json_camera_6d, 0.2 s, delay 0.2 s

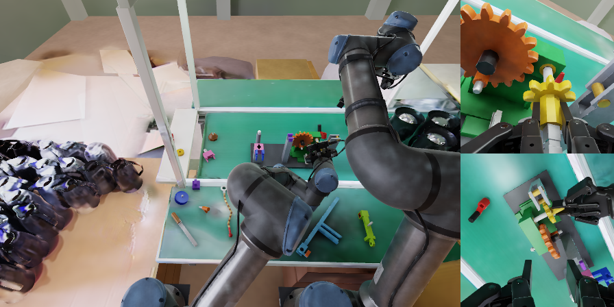R 437 -201 893, -15 57 81, -52 65 -56, 36. L 414 -16 1058, 26 -37 89, 89 -27 -38, 21. Camera 914, -1 -65 -76
{"right": {"position": [0.437, -0.201, 0.893], "rotation": [0.843, 0.503, -0.193, -0.516, 0.651, -0.557], "gripper": 0.036}, "left": {"position": [0.414, -0.016, 1.058], "rotation": [-0.380, -0.888, -0.260, 0.886, -0.269, -0.377], "gripper": 0.021}}

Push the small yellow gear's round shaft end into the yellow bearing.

{"right": {"position": [0.437, -0.201, 0.893], "rotation": [0.843, 0.503, -0.192, -0.516, 0.651, -0.556], "gripper": 0.036}, "left": {"position": [0.414, -0.019, 1.061], "rotation": [-0.380, -0.888, -0.261, 0.887, -0.269, -0.376], "gripper": 0.000}}
